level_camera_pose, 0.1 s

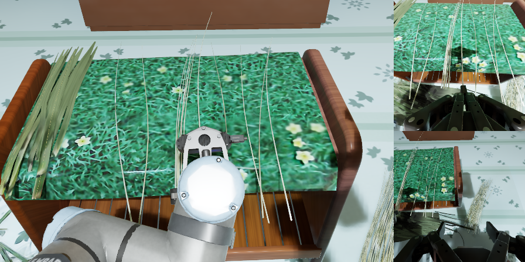R 323 418 375, 2 88 48, 100 1 -5, 88. L -11 601 442, -4 82 57, 100 1 5, 2. Camera 662, -3 70 72, 100 5 0
R581604344502588548600501495088 L497650360496582557600501505002

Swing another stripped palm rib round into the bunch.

L497650361497582557600500505000
